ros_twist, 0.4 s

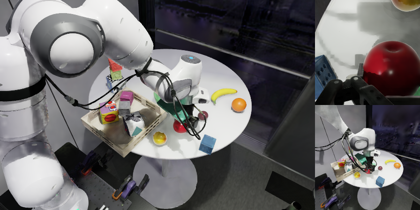R 510 -169 60, -2 -1 -100, 24 97 -1, 70. Camera -33 -419 773, 58 41 -70, 58 -81 0

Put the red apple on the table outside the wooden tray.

twist: {linear: {x: 0.000, y: -0.005, z: -0.029}, angular: {x: 0.00, y: -0.01, z: 0.00}}
gripper: {position: 0.031}
